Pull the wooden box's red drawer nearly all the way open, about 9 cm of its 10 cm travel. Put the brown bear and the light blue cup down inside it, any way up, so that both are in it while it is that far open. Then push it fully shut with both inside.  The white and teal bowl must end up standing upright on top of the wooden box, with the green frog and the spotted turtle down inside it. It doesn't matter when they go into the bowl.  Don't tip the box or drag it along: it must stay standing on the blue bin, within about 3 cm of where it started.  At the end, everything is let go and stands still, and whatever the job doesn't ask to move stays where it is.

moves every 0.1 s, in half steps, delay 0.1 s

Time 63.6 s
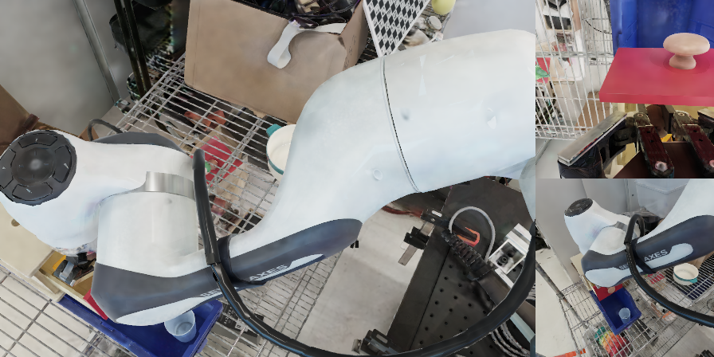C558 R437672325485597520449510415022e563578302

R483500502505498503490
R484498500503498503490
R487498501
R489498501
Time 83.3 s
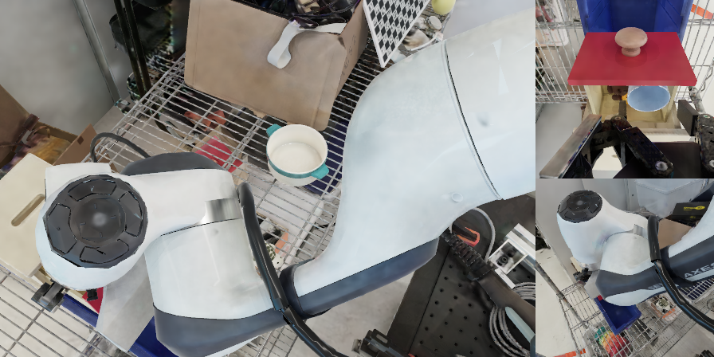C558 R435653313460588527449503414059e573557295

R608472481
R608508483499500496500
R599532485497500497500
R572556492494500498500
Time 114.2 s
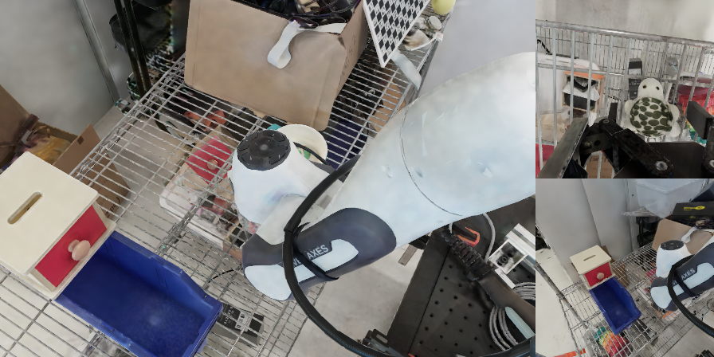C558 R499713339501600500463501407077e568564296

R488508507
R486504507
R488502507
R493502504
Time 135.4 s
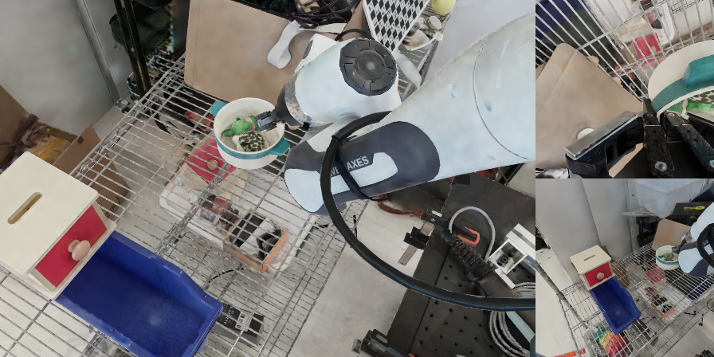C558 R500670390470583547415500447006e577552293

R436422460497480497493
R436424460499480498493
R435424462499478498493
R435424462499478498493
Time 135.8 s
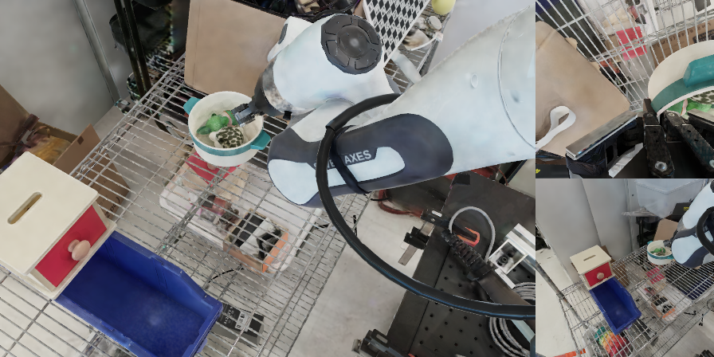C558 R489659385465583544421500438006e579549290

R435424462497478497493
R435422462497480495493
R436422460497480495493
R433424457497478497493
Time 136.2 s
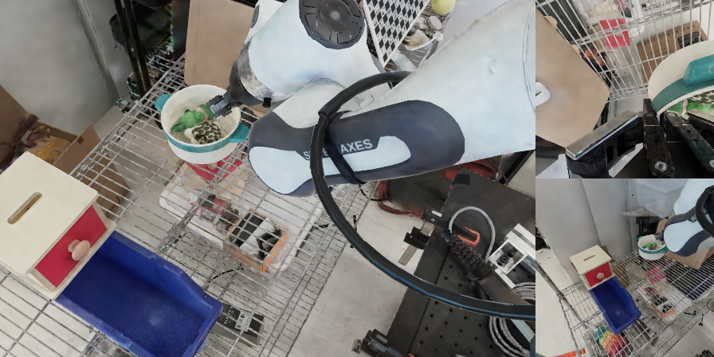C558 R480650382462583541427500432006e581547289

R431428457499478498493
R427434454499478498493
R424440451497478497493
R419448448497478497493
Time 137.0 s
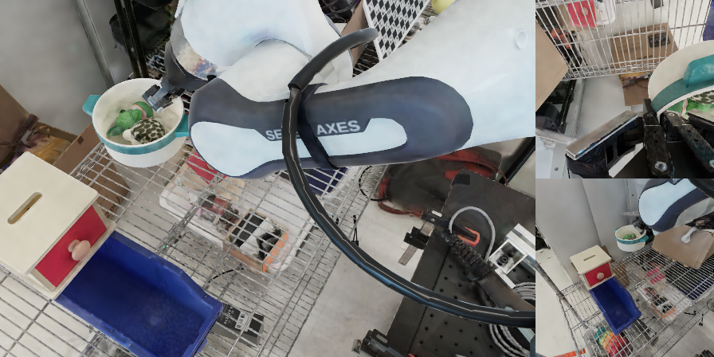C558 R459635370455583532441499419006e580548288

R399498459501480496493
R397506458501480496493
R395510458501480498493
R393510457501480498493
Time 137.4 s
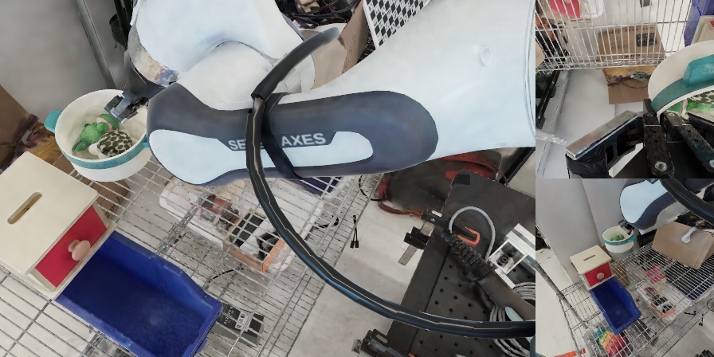C558 R446634364453584528449500414006e575553289

R392510455501480498493
R390508454501480498493
R389506452500480500493
R415504463500484500493
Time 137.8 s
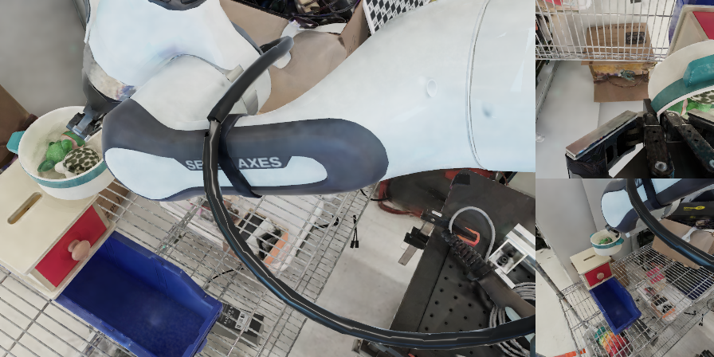C558 R434636358452584524456500410006e569561291

R418504464500484500493
R424504466498484499493
R427500464498484499493
R440500468498488499493
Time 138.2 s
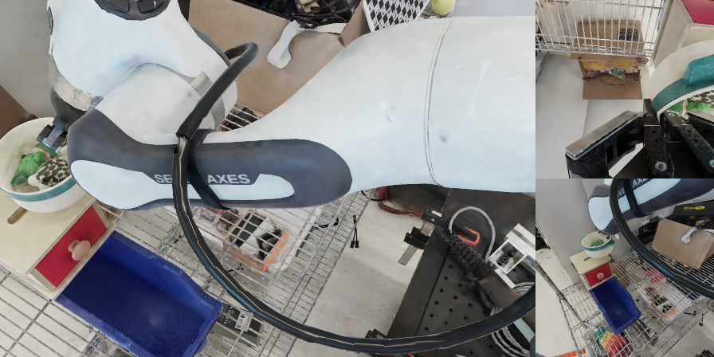C558 R425637355450584522461500408006e565569293

R444500469500488500493
R449500468500488500493
R451500466498488499493
R455498467498490499493
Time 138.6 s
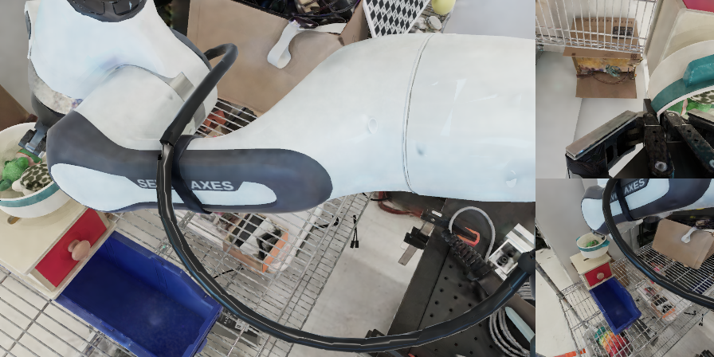C558 R420638353450584520463501407006e563574295

R459498468500490500493
R461498469499490502493
R461500467500490500493
R463500468498490499493
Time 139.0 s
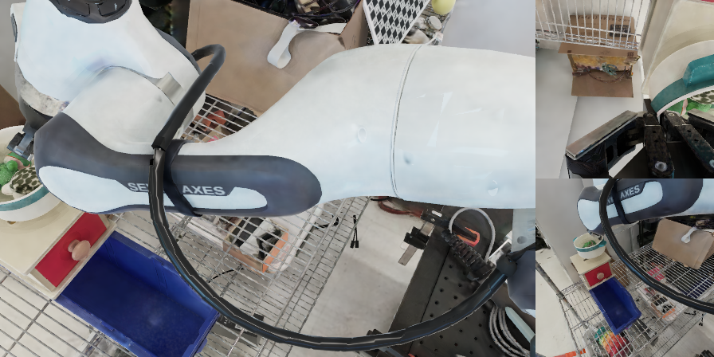C558 R417638352449584520465501406006e561579296

R469498469498492499493
R474498473500494500493
R480498474500494500493
R482496473
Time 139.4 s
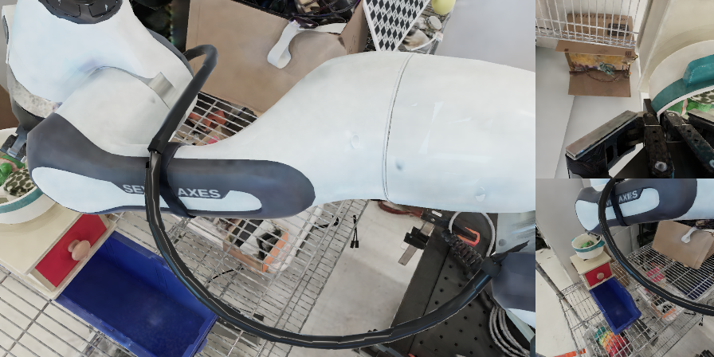C558 R415638352449584519466501406006e560582297

R485496471
R485496471
R486496476
R489496480
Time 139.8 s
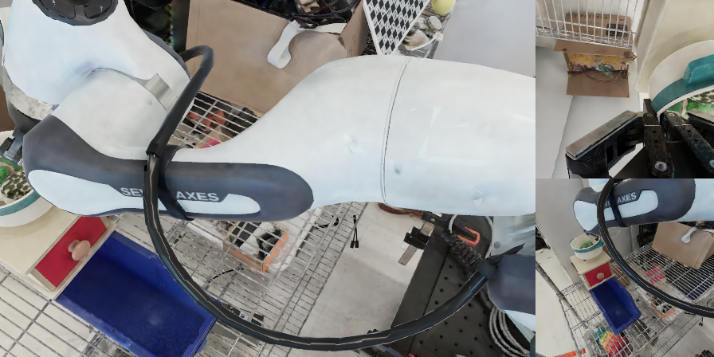C558 R414638350449584518467501406006e560583297

R493498488
R496500493
R501500498
hold
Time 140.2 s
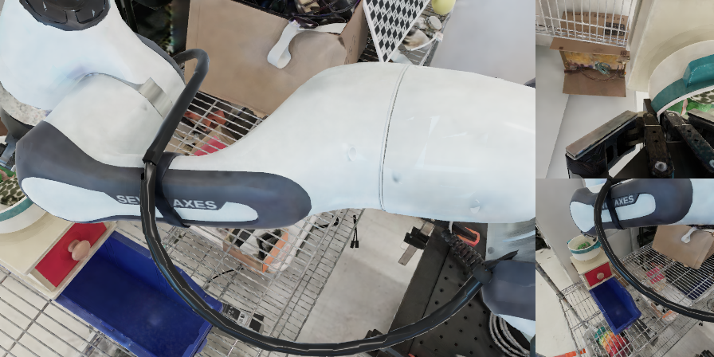C558 R413638348449584517468500405006e559584297

hold
R503498503
R503498503
hold
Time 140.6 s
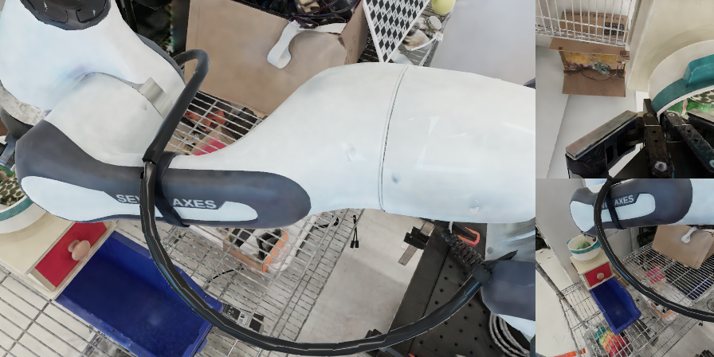C558 R413638349449584517468500405006e559585297

hold
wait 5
R502510501
R502518499
R502524499
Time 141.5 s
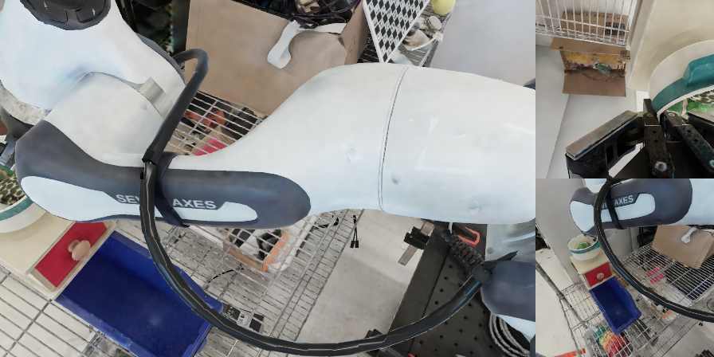C558 R413638349449584518468501405006e559585297

R500526500
R498522499
R496520501
R493520502
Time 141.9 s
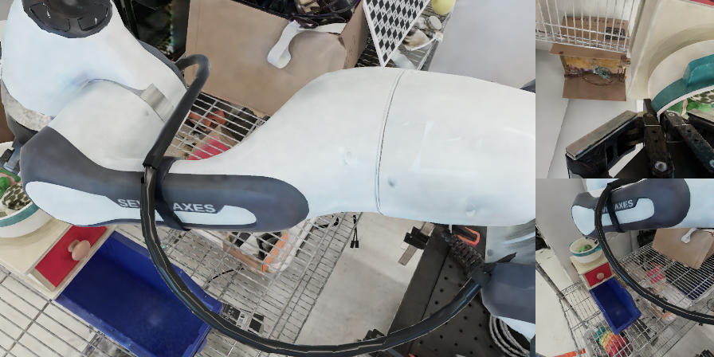C558 R415642348451585517468501405006e559585297

R491518502
R489514501500500506493
R489510501500500506493
R489504501500500506493
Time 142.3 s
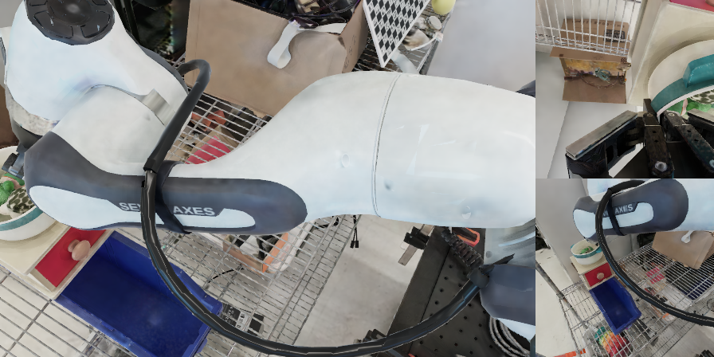C558 R415643349451586517468500405006e559585297

R489504501500500506493
R489504501500500506493
R492504500
R494504500
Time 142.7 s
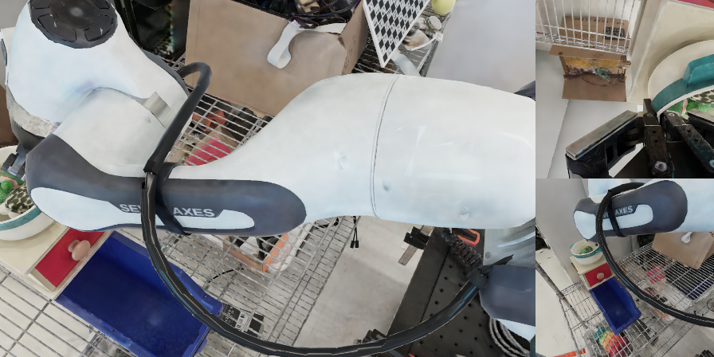C558 R414644349449584517468500405006e559585297

hold
hold
hold
R501502502500500500523
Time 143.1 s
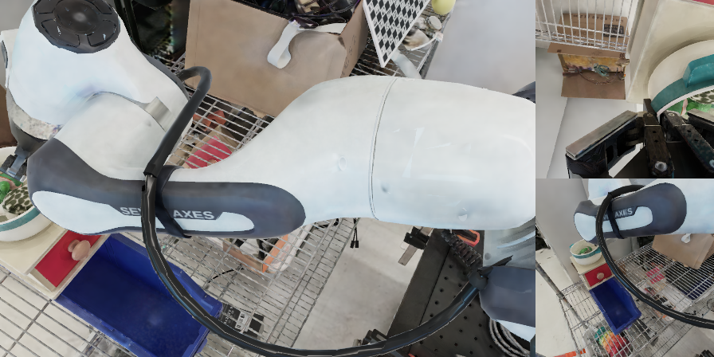C558 R413644348448584517468500405006e559586297

R501502502500500500523
R502502501501500498523
R502500501501500498514
hold
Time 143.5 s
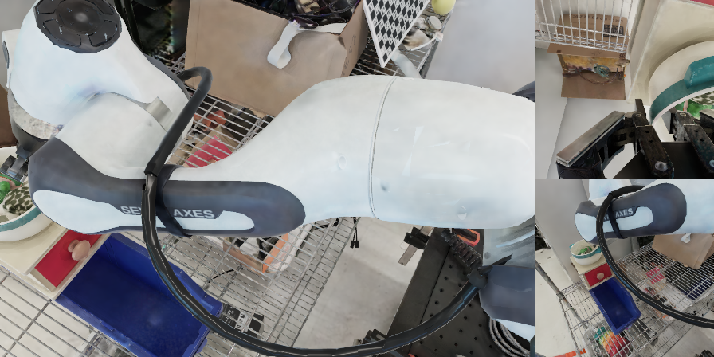C558 R413644349449584517468500405030e559585297

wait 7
R516472496
R530448489
R550430484
R570422479
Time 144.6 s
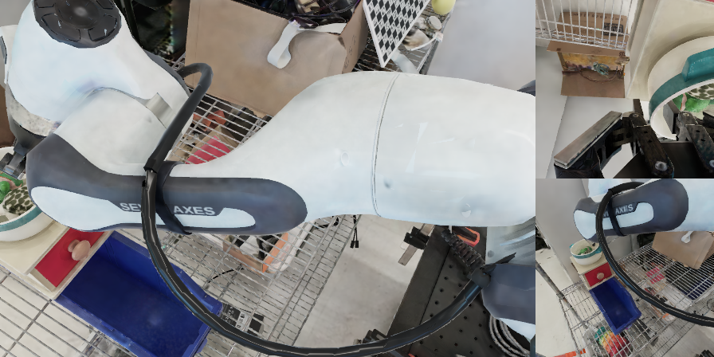C558 R414638348448584517469500405030e561580295

R587434475
R600452475
R586476479
R586492479
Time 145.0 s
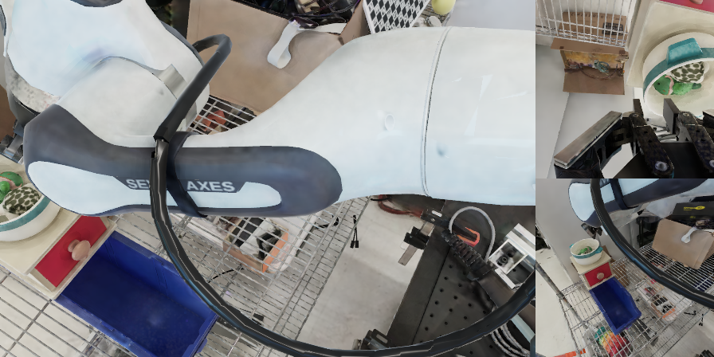C558 R421630346448584517469500405030e565568292

R583500483
R579500484
R568500487
R562496485
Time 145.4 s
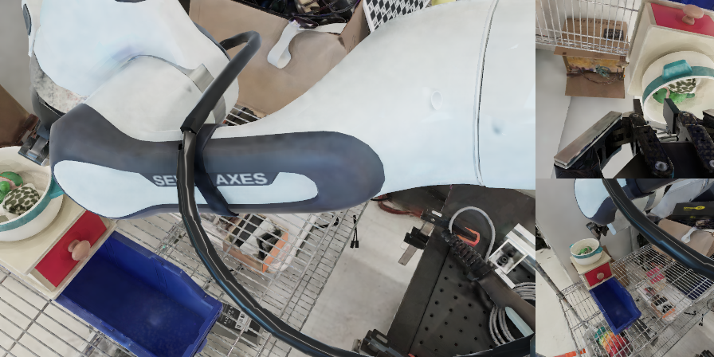C558 R429629344449585516469499405030e570559289

R557496488
R553496489
R550496490
R548496490
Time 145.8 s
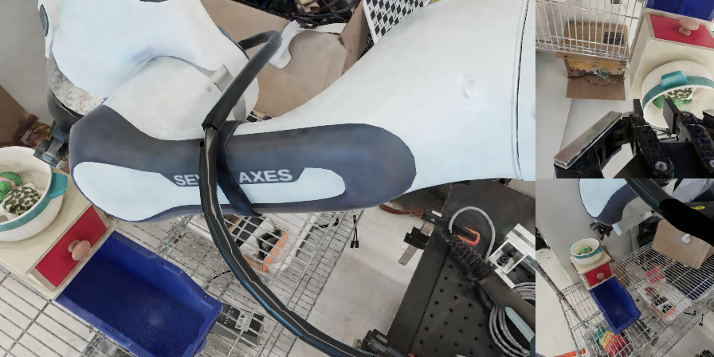C558 R433629343449585516469499405030e573555288

R546496491
R544498491
R539498492
R533500494
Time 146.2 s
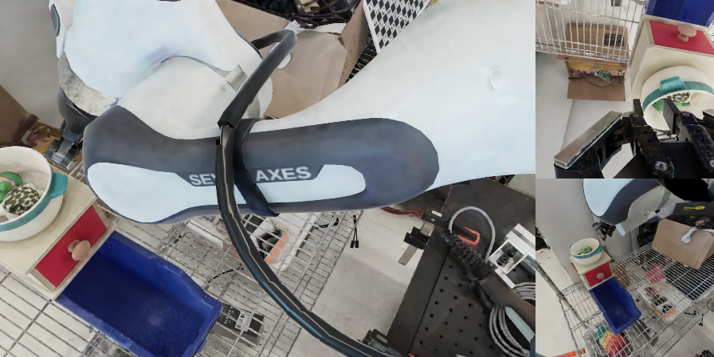C558 R436628342450585516469499405030e575553287

R528500495
R526500496
R523500498
R521500497
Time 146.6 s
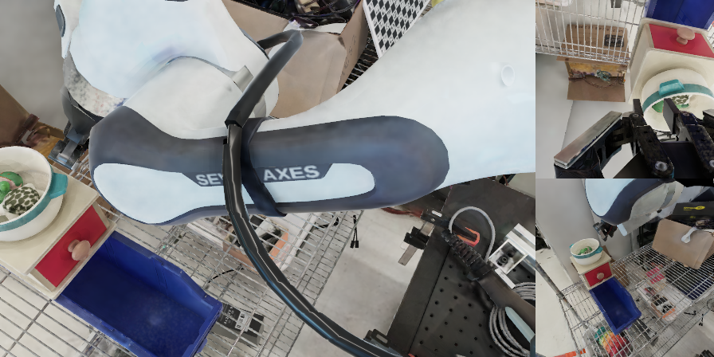C558 R436628342449584517469500405030e576551286

R522504495
R519508497
R515510498
R508508502
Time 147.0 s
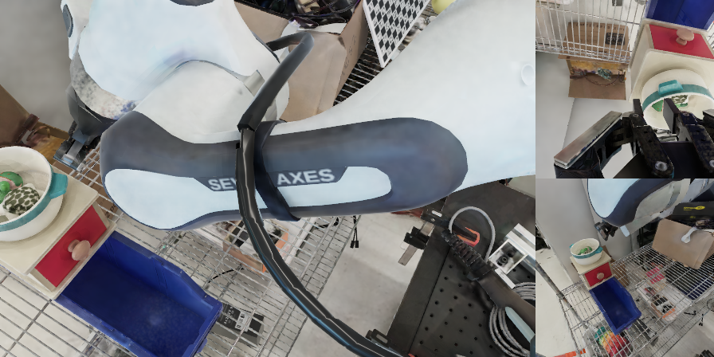C558 R439627342449584517468500405030e578550286

R501506502
R498502501
R496500501
R496500501
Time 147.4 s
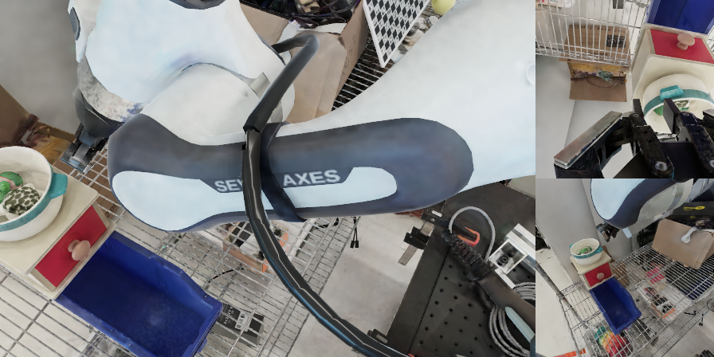C558 R440628342449584517468500405030e578549286

R496500501
R496500501
R496500501
R496500501
R496500501
R496500501
R496500501
R496500501
R496500501
R496500501
R496500501
R496500501
R496500501
R496502501
R498502501
R498504501
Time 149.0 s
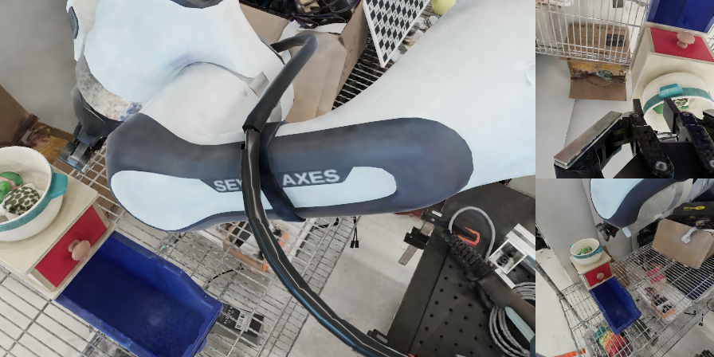C558 R439628342449584517468500405030e578549286

done
